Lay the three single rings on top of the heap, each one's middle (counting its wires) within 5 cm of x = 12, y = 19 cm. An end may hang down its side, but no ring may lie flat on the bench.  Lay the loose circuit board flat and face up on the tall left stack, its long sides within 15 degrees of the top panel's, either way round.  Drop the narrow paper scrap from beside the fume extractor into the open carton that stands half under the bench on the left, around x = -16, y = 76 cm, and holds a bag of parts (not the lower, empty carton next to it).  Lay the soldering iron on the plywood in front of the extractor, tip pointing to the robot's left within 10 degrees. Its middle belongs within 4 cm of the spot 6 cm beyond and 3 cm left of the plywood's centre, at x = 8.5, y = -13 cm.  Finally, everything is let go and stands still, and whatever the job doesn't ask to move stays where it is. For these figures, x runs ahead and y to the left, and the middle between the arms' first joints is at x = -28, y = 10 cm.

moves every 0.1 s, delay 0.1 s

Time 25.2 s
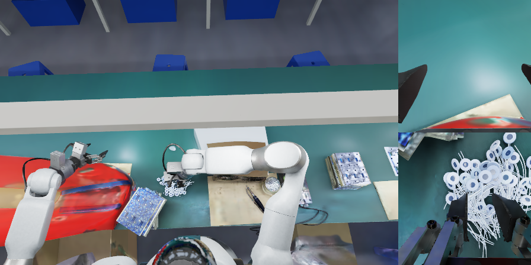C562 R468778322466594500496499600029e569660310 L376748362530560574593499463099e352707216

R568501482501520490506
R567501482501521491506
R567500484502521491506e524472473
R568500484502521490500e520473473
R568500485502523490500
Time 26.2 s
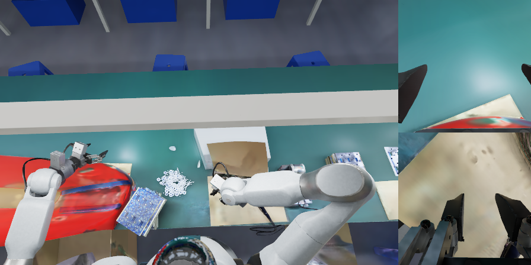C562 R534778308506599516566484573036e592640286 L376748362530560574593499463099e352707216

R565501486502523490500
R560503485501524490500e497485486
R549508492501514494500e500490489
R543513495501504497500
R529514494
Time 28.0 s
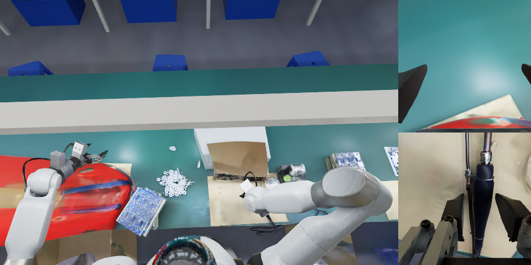C562 R567790303523596514581473552036e595639282 L376748362530560574593499463099e352707216

R501504500500500500474
R500502500500500500474
R500500501500500500481
R500500500500500500482
R500500500500500500482
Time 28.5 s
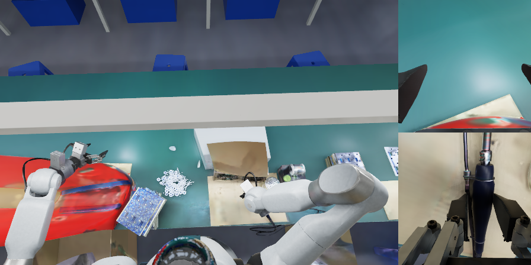C562 R567792303523596514581473552028e594639283 L376748362530560574593499463099e352707216

R500500500500500500482
R498495500500495500490
R497491500500491500490
R492487501500485500490
R487486502500480500490
R481490506500475500490e479482500
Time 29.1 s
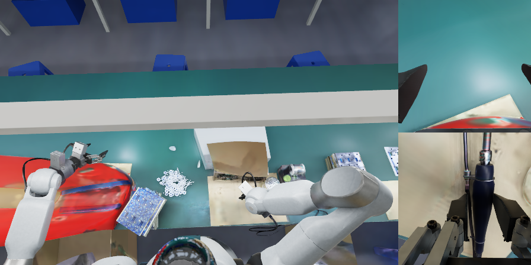C562 R564788305519596518568474568028e591636282 L376748362530560574593499463099e352707216

R478495510500471500490e473483507
R475497513500469499490
R474498515500469500490
R471499517500468500490
R470500518501469500490e471492511
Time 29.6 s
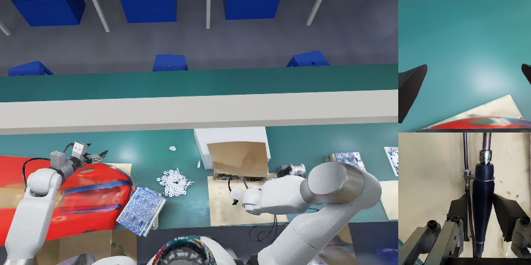C562 R550787311506597525522474594028e581631284 L376748362530560574593499463099e352707216

R473500516501473500490e472494511
R479501513500476499490
R486505513500485500490
R490508513501492500490
R496511511500496500490
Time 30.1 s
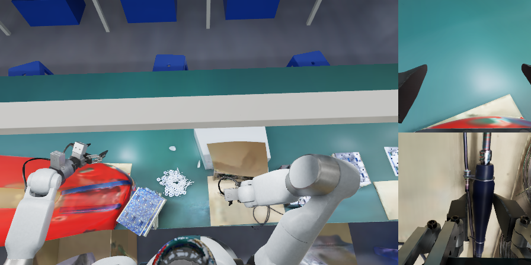C562 R541788317497596526489474596028e572629289 L376748362530560574593499463099e352707216

R497512510
R500507507500500500509e506510506
R499502503e507505502
R499500501501500500514
hold
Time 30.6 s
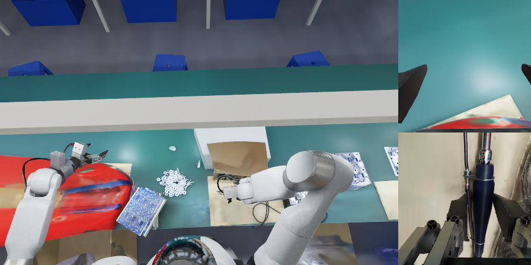C562 R540792320497596526486474595031e573633293 L376748362530560574593499463099e352707216

hold
R500500499500500500492
R500500499500500500493
hold
hold
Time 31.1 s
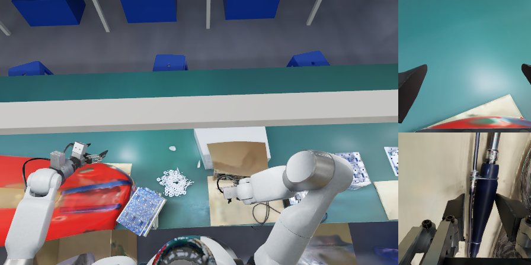C562 R540792320497596526486473595034e573634293 L376748362530560574593499463099e352707216

hold
R500499500500500500507
R500499500500500500507
R500499501500500500505
hold
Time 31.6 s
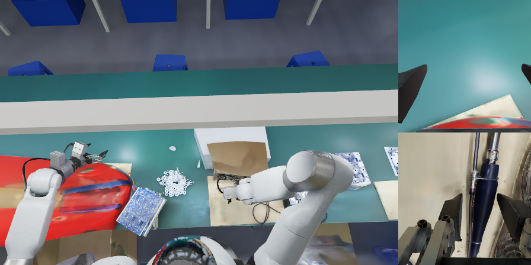C562 R540792320497596526486474595040e573633292 L376748362530560574593499463099e352707217

hold
hold
R500489498 L510503499499500500500
R501479495 L519505499498501501500
R501468491 L540511497496502501490
R502463488 L554514496495502502490
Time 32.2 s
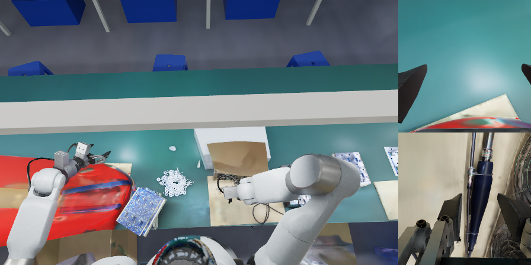C562 R541784318497596526486474596040e574628286 L382750362529562573593498464097e351702220

R501469491e512478463 L567518493494504502484
R501478493e511487472 L570518493494504502490
R500489496 L569520492493504502486
R500496499 L569523491492504503490
L568523491493504503486
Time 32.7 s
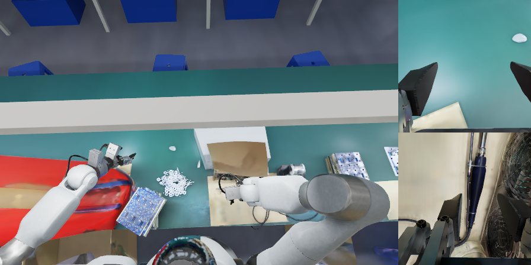C562 R541774316497596527486473595040e577620274 L412757360530569565592497461077e351685233

L569522491493504503490e519460563
L568522491493503502486
L569520492493504502490
L567521492493504502486
L567519494494503502491
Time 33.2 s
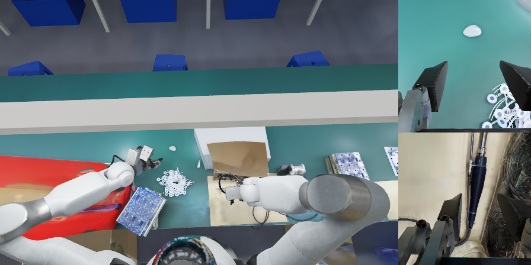C562 R541774316497596526486473595040e577620274 L449768356530579554590495456055e366665268

L566519494494503502486
L566518496494503502490
L564520497493503502484
L562520498493503502489
L548524503496501501493
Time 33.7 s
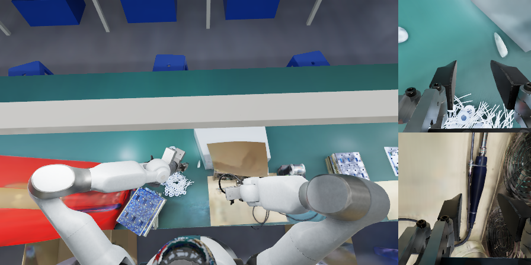C562 R541774316497596526486473595040e577620274 L479778352530585543588493453036e387663294

L535528507
L518526506
L511518505
L504508505
L502503501
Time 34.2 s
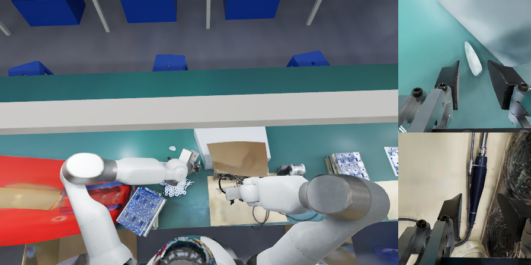C562 R541774316497596526486473595040e577620274 L493789354529586541588493453033e401670305

hold
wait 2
L501503500
L502506500
L502507500
L501507500
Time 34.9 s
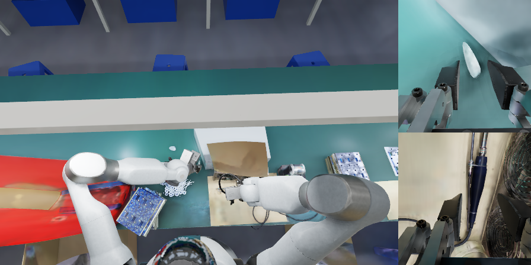C562 R541774316497596526486473595040e577620274 L494790354530586541588492453033e402671306

L500508500
L499508500
L499507500
L499506500
L499505500
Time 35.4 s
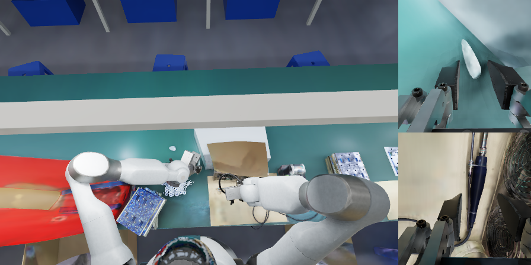C562 R541774316497596526486473595040e577620274 L494793354529586541588493453033e403673307

L499504500
L500503500
L500500500
hold
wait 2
L500501500500500500473
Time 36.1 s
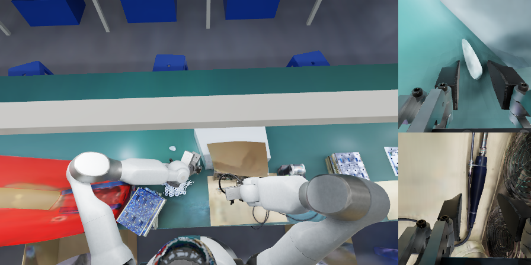C562 R541774316497596526486473595040e577620274 L494794354529586541588493453033e403674307

L500502500500500500473
L500502500500500500482
L500502500500500500492
L500502500500500500493
L500502500500500500493
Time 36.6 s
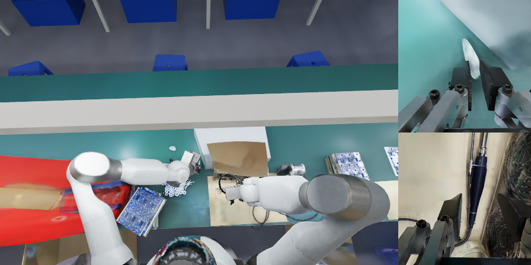C562 R541774316497596526486473595040e577620274 L494794354529586541588493453014e403673307

L498491498
L497481497500502501490
L489461493500504501490
L483447488500505501490
L470445481501506501490
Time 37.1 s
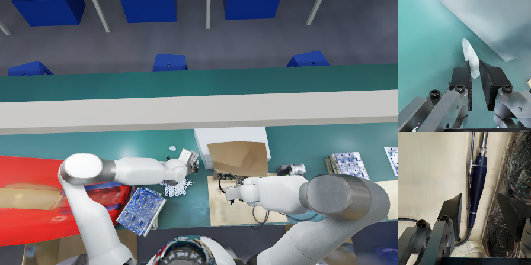C562 R541774316497596526486473595040e577620274 L490784352529587539586494450014e398667302

L463451474500507501490
L451464469499507502490
L447472468500508502490
L443479466500507502490
L443481466499506502490e458497427
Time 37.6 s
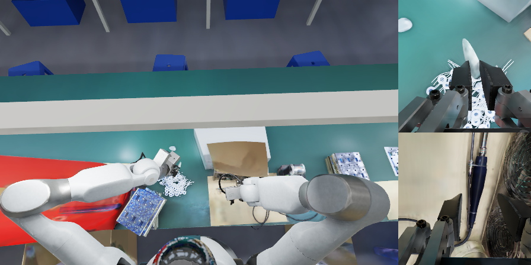C562 R541774316497596526486473595040e577620274 L467764339531588536580497439014e374656276

L444481467499505501490e463503422
L443479469500505501490
L444481467500505501490
L444482466500505502490e501479419
L442483464500505502490e507485419
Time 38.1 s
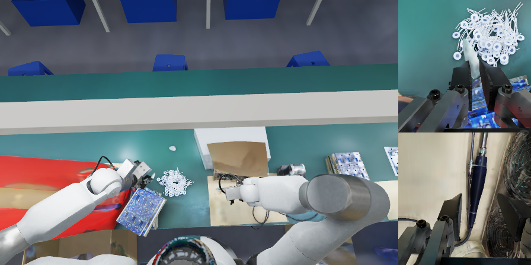C562 R541774316497596526486473595040e577620274 L434754321532590530571498430013e361654233

L443485463500505502490
L446488461500504501490
L446489459500502501490e546457443
L446493457e549461450
L446495454
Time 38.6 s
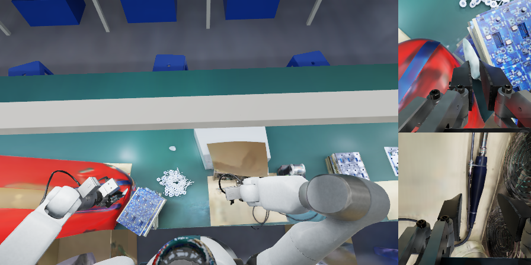C562 R541774316497596526486473595040e577620274 L409749303532591527566500425013e372642203

L450498451
L451499451
L453502450
L454503449
L454503448
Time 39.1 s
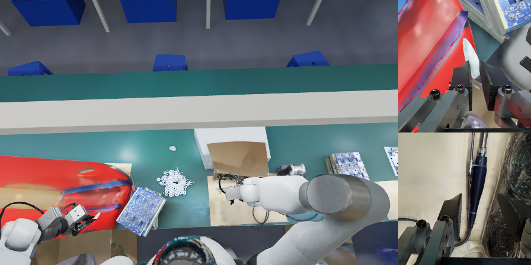C562 R541774316497596526486473595040e577620274 L382749274532591527566499425013e390636184

L453502448
L452507449
L452512449
L455525455499499502490
L457537461498499503490
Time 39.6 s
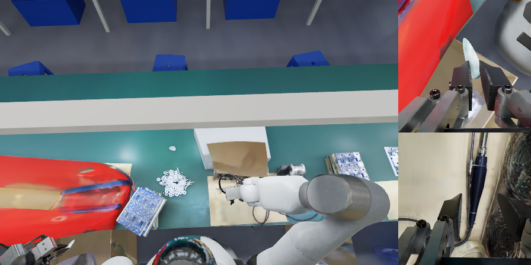C562 R541774316497596526486473595040e577620274 L362753251531591527566500425013e393638177

L467551474496499504490
L473559482494499506490e470513516
L484564494494500506490e466515521
L489566498494500506490
L494557502495500505490
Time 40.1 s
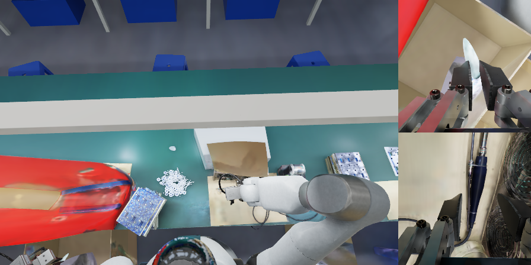C562 R541774316497596526486473595040e577620274 L347781241521596519567500425013e380646183

L496548502496500504490
L496533502498500503490
L498522502499500502490e487508514
L497510501499500501533e493502510
L500504500499500500533
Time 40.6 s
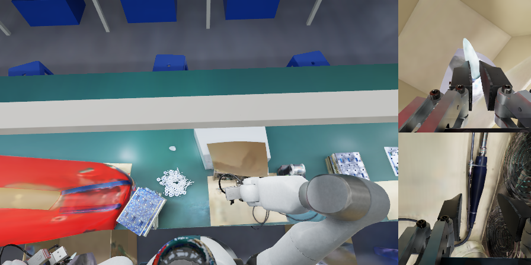C562 R541774316497596526486473595041e577620274 L345800242516598514567500426017e369654190

L499501501500500500526
L500500502500500500509
hold
hold
hold
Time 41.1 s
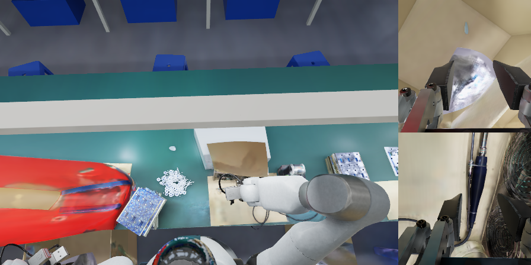C562 R541774316497596526486473595040e577620274 L345800242516598514567500426044e369654191

hold
L500491499
L500483498
L499471498
L501465498
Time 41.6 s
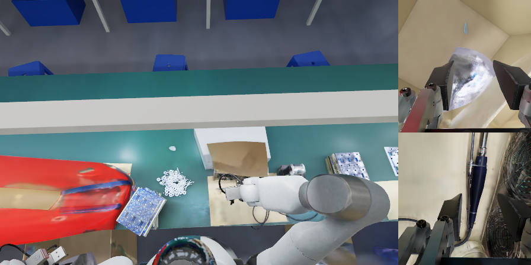C562 R541774316497596526486473595041e577620274 L345796241516598513567499426045e371652190

L500471499
L501480499
L501491499
L500496499e502494503
Le500496504
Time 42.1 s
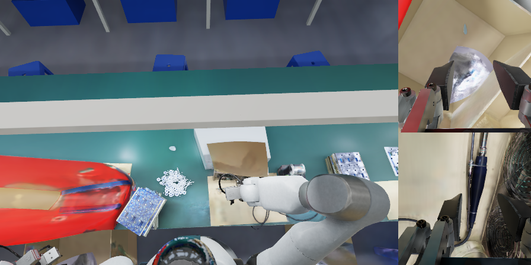C562 R541774316497596526486473595040e577620274 L345785240516598513567499426045e377646187

hold
hold
hold
hold
hold
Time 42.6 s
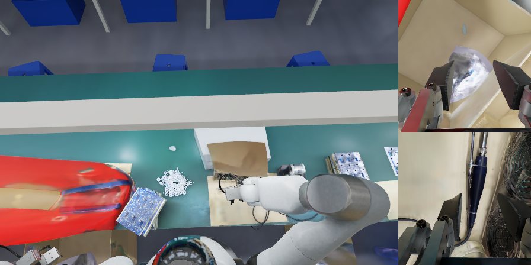C562 R541774316497596526486473595040e577620274 L345785240516598513567499426045e377645187

hold
hold
hold
hold
hold
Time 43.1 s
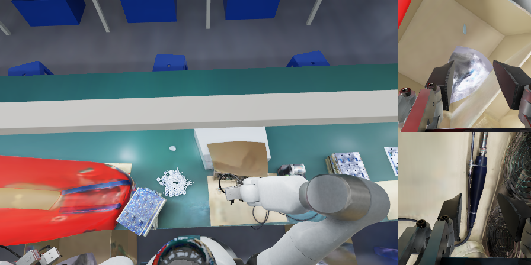C562 R541774316497596526486473595040e577620274 L345785240516598513567499426045e377645187

hold
hold
hold
hold
hold
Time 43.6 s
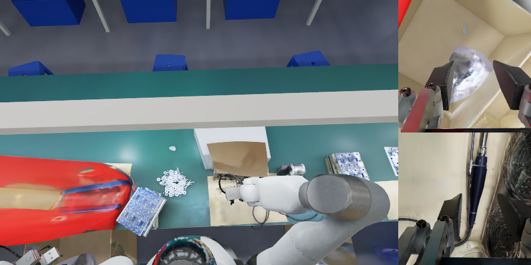C562 R541774316497596526486473595040e577620274 L345785240516598513567499426045e377645187

done
